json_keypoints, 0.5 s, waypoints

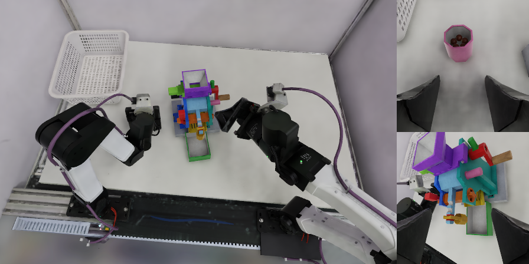R 248 -88 230, 83 47 -31, 21 -77 -60, 85. L 353 211 29, 93 18 -31, 18 -98 -3, 63. Camera -122 -14 829, 46 2 -89, 7 -100 1
{"right": {"points": [148.5, -144.6, 266.4, 236.7, -47.9, 261.3, 259.2, -129.0, 198.1]}, "left": {"points": [240.4, 189.7, 65.6, 359.9, 170.5, 27.4, 345.3, 251.8, 30.2]}}

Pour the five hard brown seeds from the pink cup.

{"right": {"points": [148.4, -144.7, 266.1, 236.7, -47.9, 261.1, 259.2, -129.1, 197.8]}, "left": {"points": [248.5, 190.4, 66.4, 370.8, 175.5, 35.2, 351.9, 257.4, 35.2]}}
